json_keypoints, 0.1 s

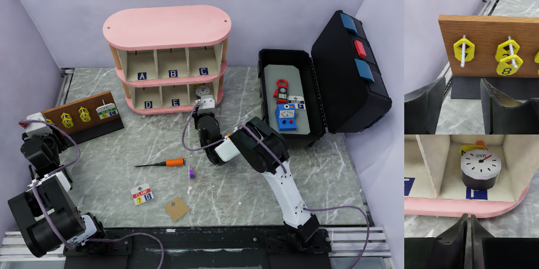R 488 -15 44, 99 11 -10, 12 -99 5, 2. L 324 487 130, 90 39 -20, 40 -92 0, 41. Camera -185 13 961, 52 -3 -85, -2 -100 2
{"right": {"points": [369.0, -28.4, 55.7, 486.3, -4.0, 43.3, 488.9, -25.8, 44.5]}, "left": {"points": [216.7, 439.5, 154.6, 336.5, 458.8, 130.5, 312.2, 514.3, 130.3]}}

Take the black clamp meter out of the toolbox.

{"right": {"points": [355.0, -33.0, 75.7, 473.4, -11.4, 68.7, 475.3, -32.6, 68.7]}, "left": {"points": [216.8, 439.6, 154.7, 336.8, 458.3, 130.6, 312.1, 514.8, 130.4]}}
